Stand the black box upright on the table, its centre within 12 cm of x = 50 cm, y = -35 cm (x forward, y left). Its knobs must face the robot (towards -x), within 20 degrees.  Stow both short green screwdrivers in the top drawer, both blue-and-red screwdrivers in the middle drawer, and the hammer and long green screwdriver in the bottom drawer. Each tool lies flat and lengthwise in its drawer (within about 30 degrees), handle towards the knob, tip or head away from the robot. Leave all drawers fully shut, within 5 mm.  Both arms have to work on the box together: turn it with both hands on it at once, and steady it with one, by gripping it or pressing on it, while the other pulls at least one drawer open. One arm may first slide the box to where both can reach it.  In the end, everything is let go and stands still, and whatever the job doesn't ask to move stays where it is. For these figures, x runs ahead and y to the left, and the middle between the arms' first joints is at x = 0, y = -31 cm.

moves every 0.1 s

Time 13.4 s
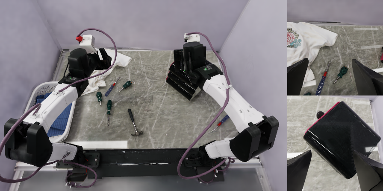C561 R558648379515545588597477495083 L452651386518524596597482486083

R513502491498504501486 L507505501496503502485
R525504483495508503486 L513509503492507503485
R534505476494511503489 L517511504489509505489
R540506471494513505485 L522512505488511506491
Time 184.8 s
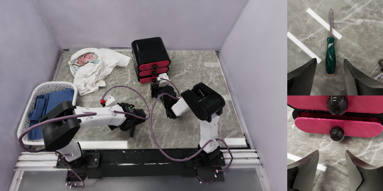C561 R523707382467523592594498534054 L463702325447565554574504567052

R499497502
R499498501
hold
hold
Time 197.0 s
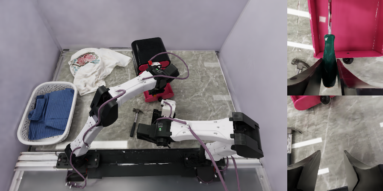C561 R528688320517556581598498480047 L516693363486584553598504520026

R501499501
R500499501
R500499502
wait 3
L502509499500498500490
L505519499500495499490
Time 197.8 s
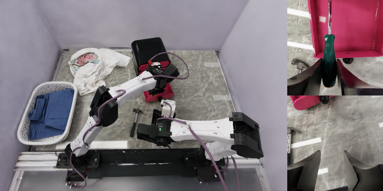C561 R528688320518556581598497481047 L516693363486584553598504520026

L505521499500495500490
L503522500500496500490
L501523499499497502490
L500522499
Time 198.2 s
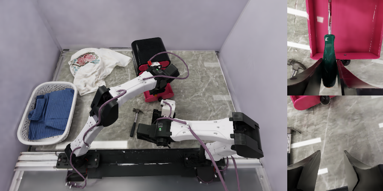C561 R528688320517556581598497481047 L517694364486583554597501523026

L498523501499499503490
L497523503499499503490
L493527517498499503490
L489530529498499504490
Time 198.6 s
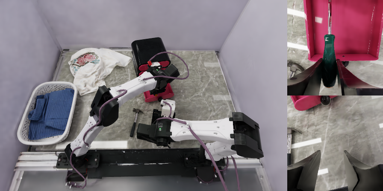C561 R528688320517555582598497481047 L517695365486583554597500524026

L488531534498500504490
L490525528498500503490
L495517516498502502490
L502510506498503501490
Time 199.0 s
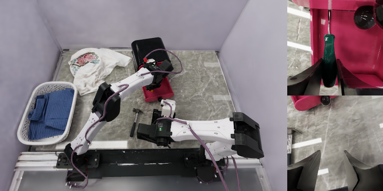C561 R528687320517555582598498481047 L512700375482583553596502528026

L506509500498504501490
L505515498503503502490
L504522496508503505490
L503529495514503507490
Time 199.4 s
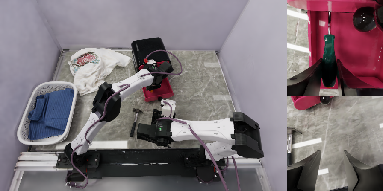C561 R528687320517555582598498481047 L511705375480581555596505527026

L505523496520503507490
L510508500522503503490
L511502502521502500490
L510498505516502499490
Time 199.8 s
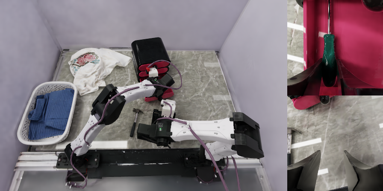C561 R528688320517555582598497481047 L511712374477570567596507526026

L507496504511501498490
L506496501506502499490
L504496498503502500490
L503497496
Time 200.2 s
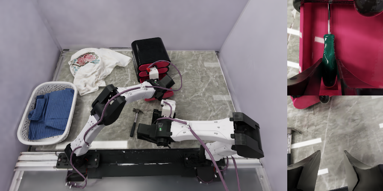C561 R528688320517555582598497481047 L513712376478567571596503527026

L502498495
L502497495
L501496496
L501496496500501500514
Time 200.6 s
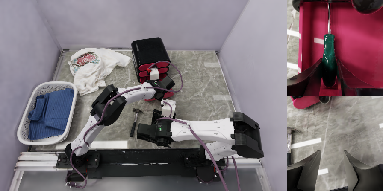C561 R528688320517555582598497481047 L513711375478565572596504526026

L500495497500501500512
L500494497500501500512
L500493497
L500482494
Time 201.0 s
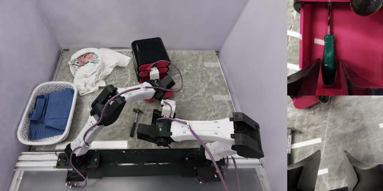C561 R528688320517555582598497481047 L513710376478565573597503526037

L501471492
L501458489
L503448487
L504445486
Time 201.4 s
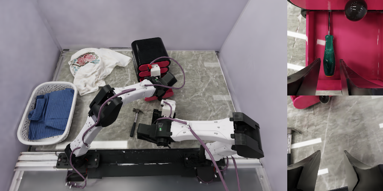C561 R528688320517555582598497481047 L514703375479565573597503525037

L491449487499500501486
L478456489498499502486
L476473491497499503489
R485496500 L469481493497499503485
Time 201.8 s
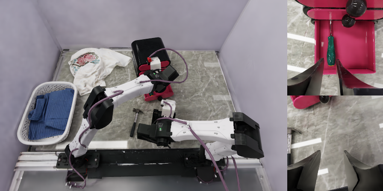C561 R528688320517555582598497481047 L513685372482563575597499524023

R471492500 L463491494496499503486
R462489501 L460499496495499505489
R455496501 L465501500497499502489
R458504500 L473504502498500500489
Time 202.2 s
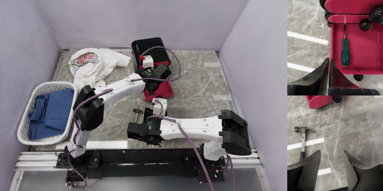C561 R517686321516555582598499481047 L502683371478564574596504526003

R458510500 L476510500498501500495
R457515500 L485510500
R459516500 L493507502
R463516500 L499504502498501498500
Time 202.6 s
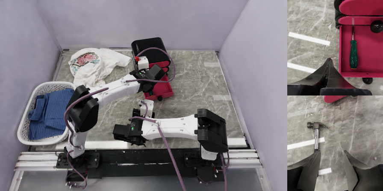C561 R505691321517555582598497481047 L497684371477563574596505526000

R470514500 L501505500497501498500
R476513500 L500505499497501498500
R482512500 L499505499497501498500
R485512500 L499505499497501499500
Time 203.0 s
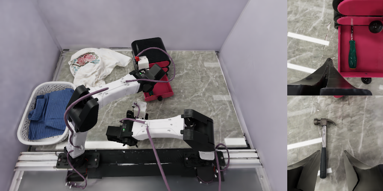C561 R499695321518555581598496481047 L498684371478563574597504526000

R485512500 L499504499497501499500
R484510500 L500503499
R484509500501501503500 L501502499
R484508499501501503500 L500501499
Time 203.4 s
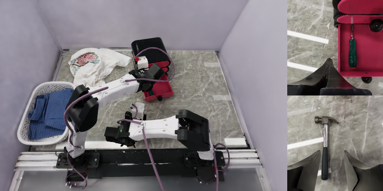C561 R497698321519555581598495481047 L498685371479565573597503525000

R485509499501501503500
R485508500
R488506500
R489503500
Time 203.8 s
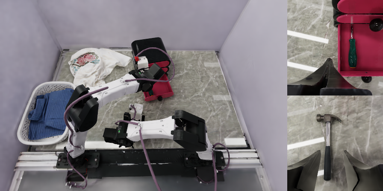C561 R496700321519555581598496480047 L498685371479565573597503525000

R490502500
R491501500
R491502500
R491502500
R493502500
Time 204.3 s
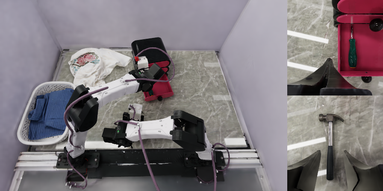C561 R494700321518555581598497480047 L498685371479565573597503525000

R496501500
hold
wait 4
R499510498
R498519497
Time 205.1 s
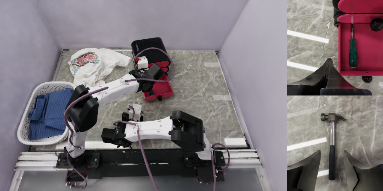C561 R493701321518555582598498480047 L498685371479566573597504525000

R497525496
R499526495
R501519496500499499500
R504516497
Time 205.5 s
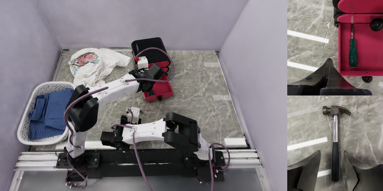C561 R491706320517555582598499480047 L498685371479566573597504525000

R506515498
R507516499
R507517499
R507514499
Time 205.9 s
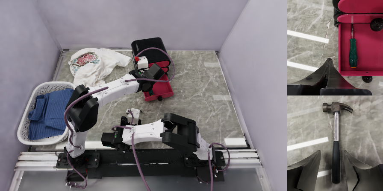C561 R491709320516555582598500481047 L498685371479566573597504525000

R507514499
R508514499
R508513499
R509511499499500497500
